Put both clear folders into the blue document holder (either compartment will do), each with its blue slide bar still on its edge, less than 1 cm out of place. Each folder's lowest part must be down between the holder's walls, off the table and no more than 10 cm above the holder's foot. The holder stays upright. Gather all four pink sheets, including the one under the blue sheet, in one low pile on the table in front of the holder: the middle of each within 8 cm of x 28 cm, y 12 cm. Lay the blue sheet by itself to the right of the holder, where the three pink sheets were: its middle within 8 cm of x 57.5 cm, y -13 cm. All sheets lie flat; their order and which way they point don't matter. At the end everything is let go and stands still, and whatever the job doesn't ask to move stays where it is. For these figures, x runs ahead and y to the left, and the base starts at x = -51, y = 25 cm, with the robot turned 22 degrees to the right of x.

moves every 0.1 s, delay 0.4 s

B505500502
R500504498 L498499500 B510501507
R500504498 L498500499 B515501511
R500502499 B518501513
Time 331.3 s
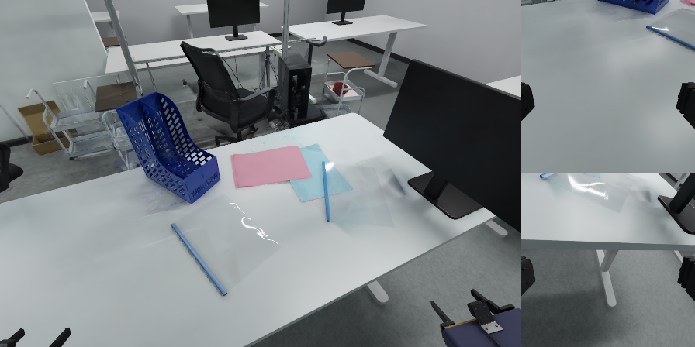C542 R603649303498545589594471517082e629631156 L390642286498547588600501501083e392623135 E500542

B519501514
B520501515
B520502515
B520502515
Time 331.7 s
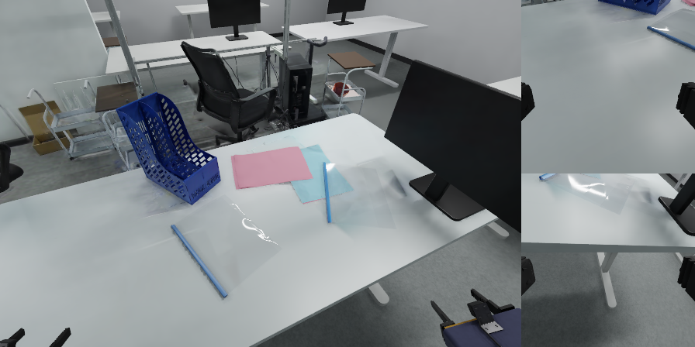C542 R603649304498545589594471517082e629631156 L390642286498547588600501501083e392623135 E500542

B520502516
B519502516
B519502515
B519502515
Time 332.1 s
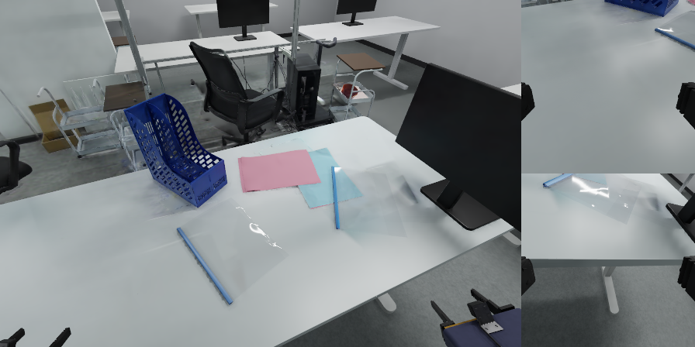C542 R606646307498545589594471517082e633628159 L393639289498547588600501501083e396619138 E500542

B520502515
B520501515
B520501516
B520501516
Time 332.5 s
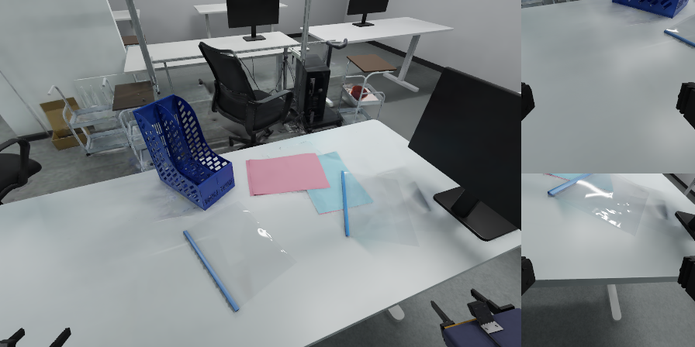C542 R604645308498545589594471517082e631627160 L391638289498547588600501502083e394618138 E500542

B520502515
B519502515
B519502515
B519502515
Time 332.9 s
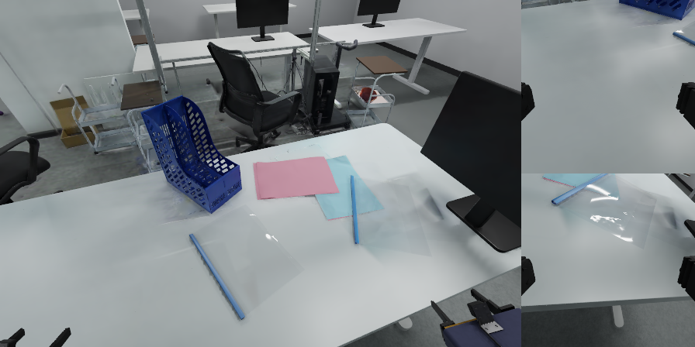C542 R606645306497545589594471518082e634627158 L393638285497547588600501502083e398618134 E500542

B520501516
B520501516
B520501516
B520502515
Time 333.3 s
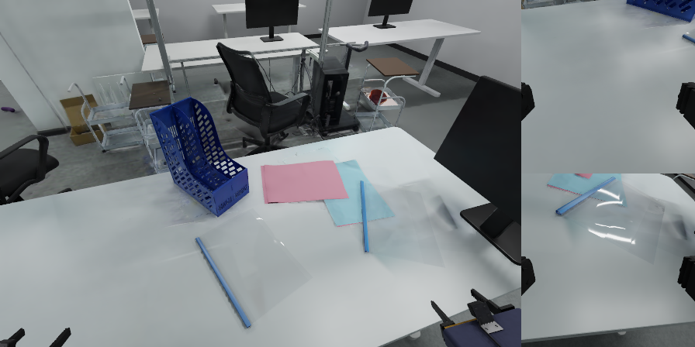C542 R603644307498545589594471517082e630626159 L391637289498547588600501501083e393617137 E500542

B520502515
B520502515
B520502515
B519501515
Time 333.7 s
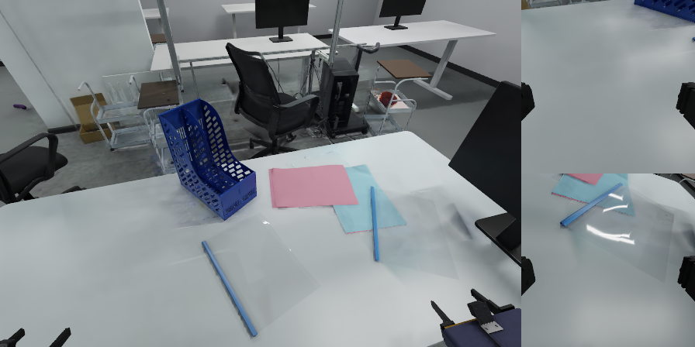C541 R604648305499545589595471515082e629630157 L391641290499547588600501500083e391621138 E500542

B519501515
B519501516
B519502515
B520502515
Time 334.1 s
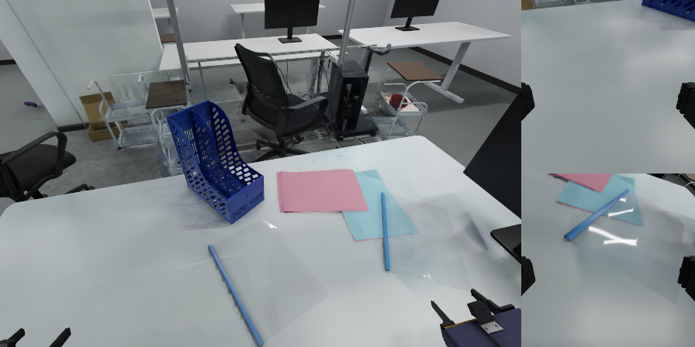C542 R604647305500545589595471514082e628629156 L391639292500547588600501499083e390620141 E500542

B520502515
B520501516
B520501516
B520501516
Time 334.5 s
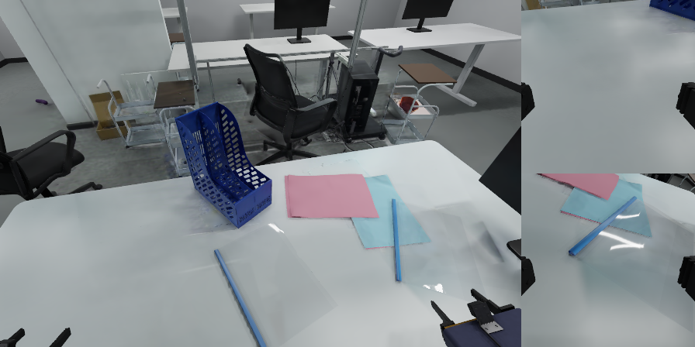C541 R605645307498545589594471516082e631627159 L392637289499547588600501501083e394618138 E500542

B520502515
B520502515
B519502515
B519501515
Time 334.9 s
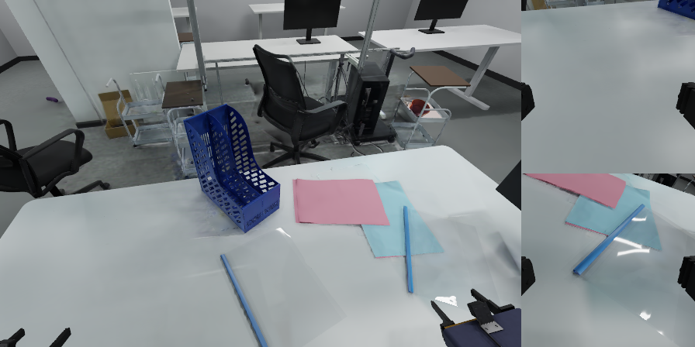C541 R604646309498545589594471516082e631628161 L391638292498547588600501501083e393619141 E500542

B519501516
B520501516
B520501515
B520502515
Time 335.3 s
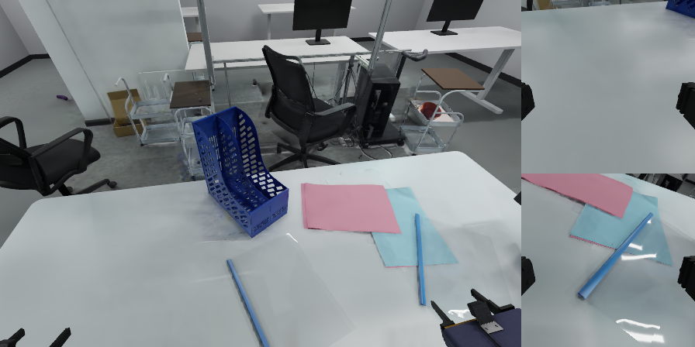C542 R604648306498545589594471516082e630630159 L391641289499547588600501501083e393621138 E500542

B520502515
B520502515
B520501515
B520501516
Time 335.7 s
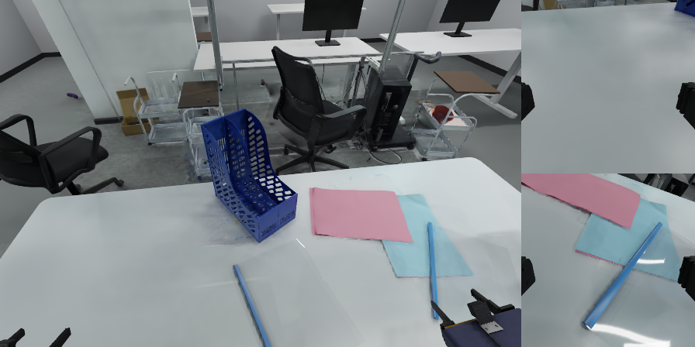C542 R604646310498545589594471517082e631628162 L391638291498547588600501502083e394619140 E500542

B520501516
B519501516
B519501515
B519501515
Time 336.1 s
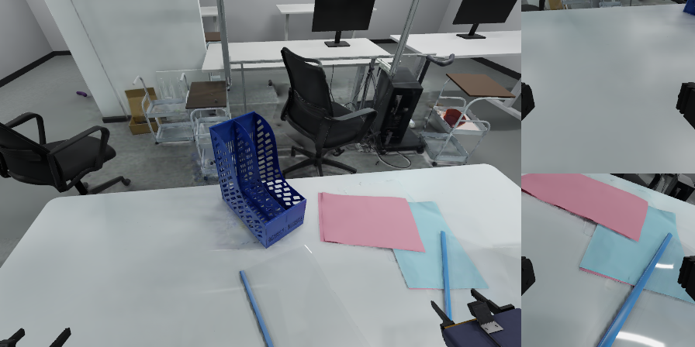C542 R605646309498545589594471516082e631628161 L392639292499547588600501501083e393619141 E500542

B520501515
B520502515
B520502515
B520502515
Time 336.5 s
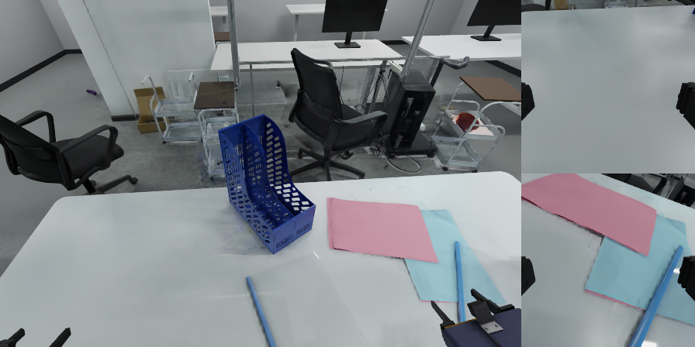C541 R604644307498545589594471516082e631626159 L392637289498547588600501501083e394617138 E500542

B520501515
B520501516
B520501516
B520501516
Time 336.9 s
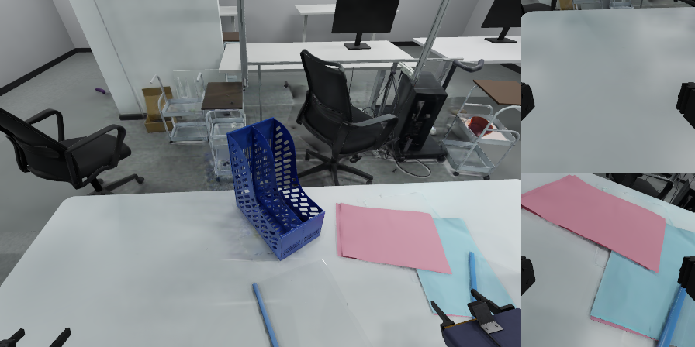C543 R604650310497545589594471517082e632632162 L391642290498547588600501502083e395623139 E500542

B519501515
B519501515
B519501515
B520501515
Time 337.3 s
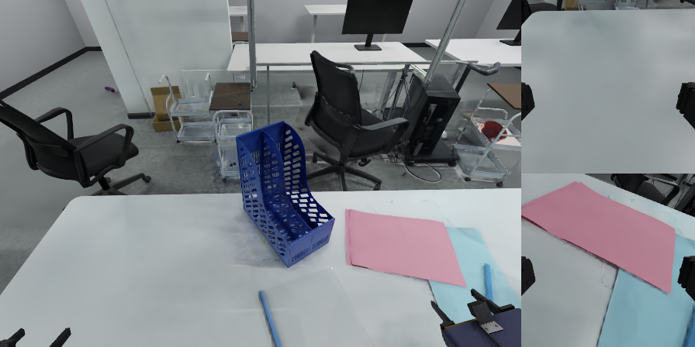C542 R605643309497545589594471518082e634625162 L393635289497547588600501502083e397616138 E500542

B520501515
B520501515
B520501516
B520501516
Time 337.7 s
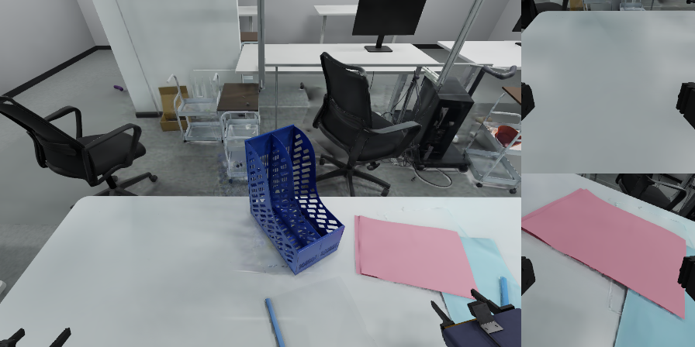C542 R603649307498545589594471517082e631631159 L391641288498547588600501501083e393622137 E500542

B515501511
B510501507
hold
hold
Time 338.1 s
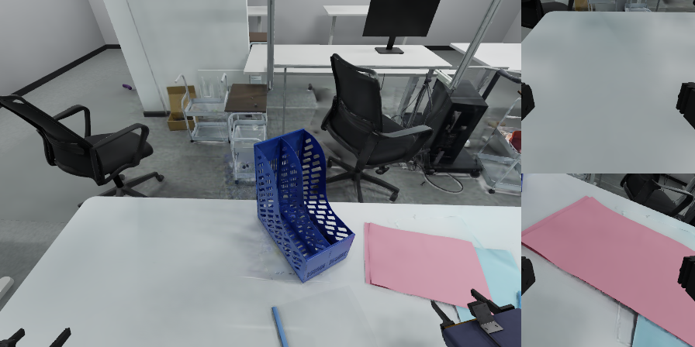C542 R605645308497545589594471518082e633627160 L393638288498547588600501502083e396619137 E500542

hold
hold
E402589
E402589
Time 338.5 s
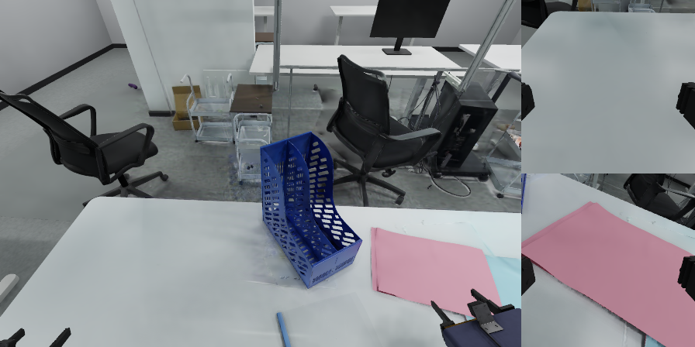C542 R606646308497545589594471518082e634628161 L394639288497547588600501502083e398619137 E499543

E444546
E487508
hold
hold
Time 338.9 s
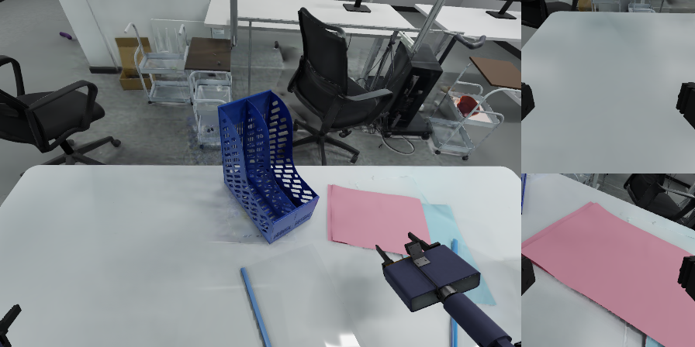C549 R596642315487545588592471528082e641624172 L387634271487547588599501514083e408615121 E490552

L503500503500500499500e499502502
L512502510502500494500e499507508
L525504521504501488500e500512515
L538505531504503483500e499518524
L552502540505504478500e499523532
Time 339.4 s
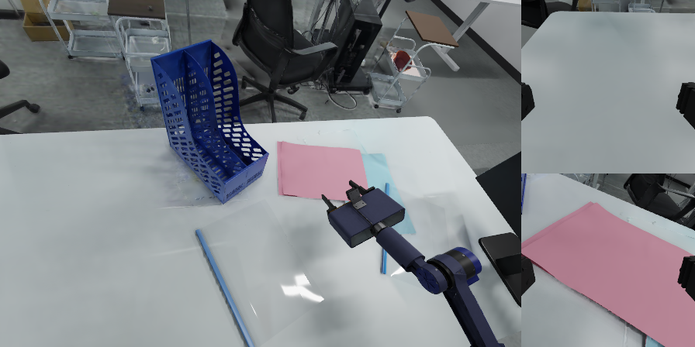C556 R582640332472545585585471543082e650622198 L383633254473547584595501530083e429614110 E480560

L567498547505505474500e499526540
L581494551504508471500e498527548
L594486552503511469500e498527555
L606478549500514469500e498525563
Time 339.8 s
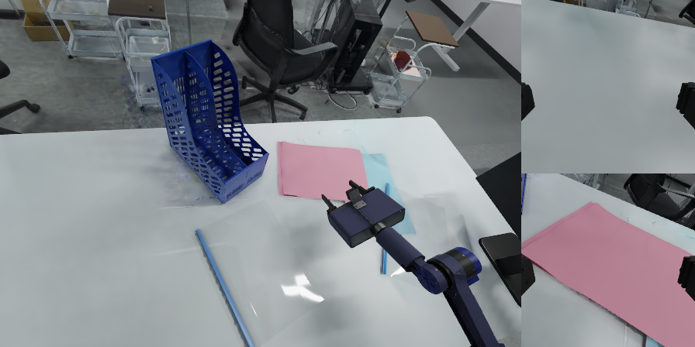C556 R582640332472545585585471543082e650622198 L396635264484547587594480527083e429619118 E480560

L616471543497517470500e497522570
L623465532495519472500e496517575
L626462518492522476500e496511579
L626464502488524480500e497504583
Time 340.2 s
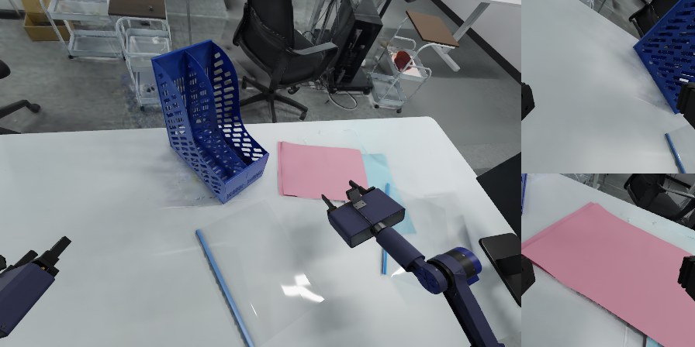C556 R582640332472545585585471543082e650622198 L432632285516543589578440515083e428630138 E480560

L620468486485525486500e497496585
L610478471483525494500e497488585
L596490459482524501500e498480583
L578504452481522508500e499473579
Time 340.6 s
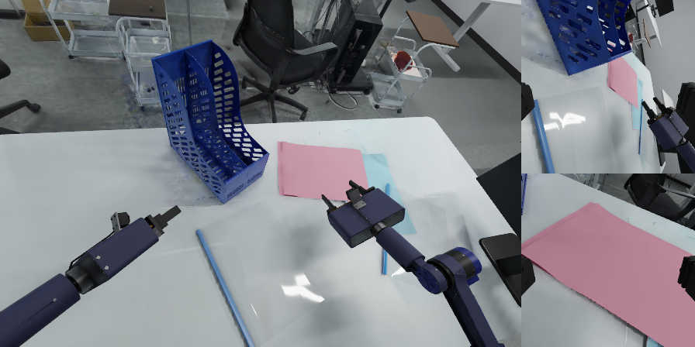C556 R582640332472545585585471543082e650622198 L485619296557538573550414505083e426636170 E480560

L558517451481518514500e501466575
L538528454482513520500e502460570
L518536460484508524500e503456563
L500540469487504527500e504454556
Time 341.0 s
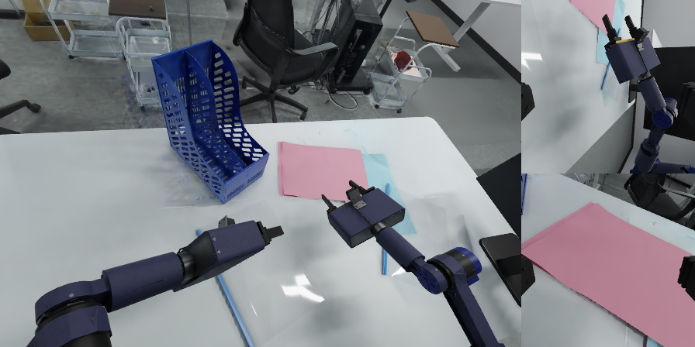C556 R582640332472545585585471543082e650622198 L530613282580548536546412514083e424630204 E480560

L484541480489500528500e505453549
L473538490492497528500e505453542
L466533498495494528500e507455535
L463527504497492526500e507458529
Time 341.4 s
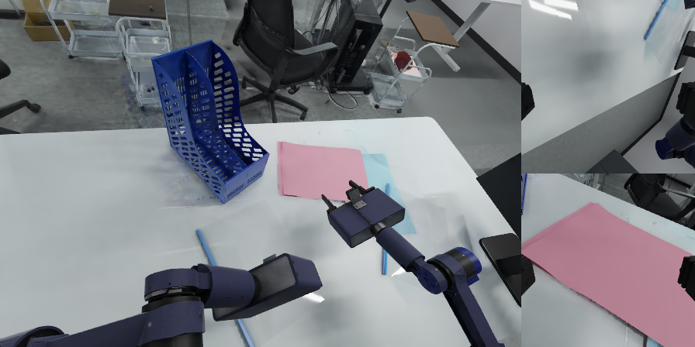C556 R582640332472545585585471543082e650622198 L543627264565576506572436528083e425614232 E480560

L463520508499491522500e506462523
L465514511501492519500e505468517
L470509511502493516500e505474513
L478505508501494511500e504481509
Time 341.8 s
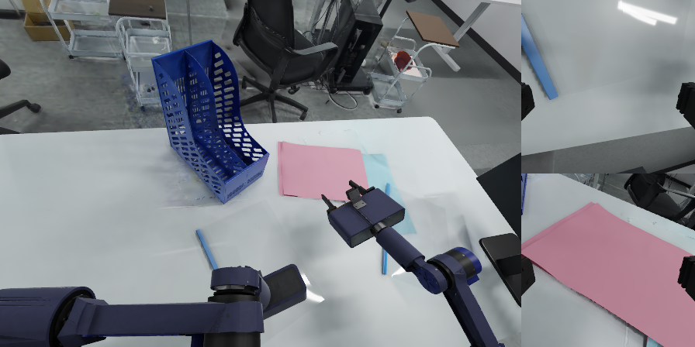C556 R582640332472545585585471543082e650622198 L532642259529596498588474540083e427595248 E480560

L488502505501497506500e502489505
L496501503e501496502
hold
hold
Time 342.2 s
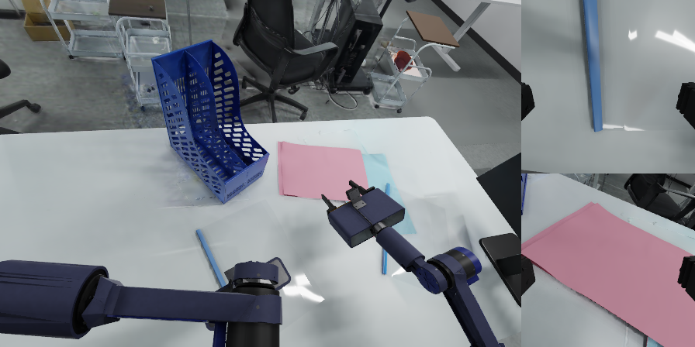C556 R582640332472545585585471543082e650622198 L518648263504600500586497550083e429583255 E480560

hold
hold
R506501498496503501500 L500500500500500500495
R512501497493506501500 L500500500500500500495
